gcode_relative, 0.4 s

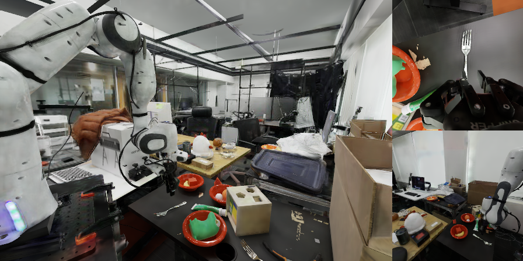R 462 84 102, 0 -1 -100, -10 100 0, 29. Camera 169 -561 548, 56 81 -20, 82 -57 0

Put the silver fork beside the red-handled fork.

G91 G1 X0.7 Y-0.5 Z-33.9 A0.0 B0.0 C0.0 S28.6
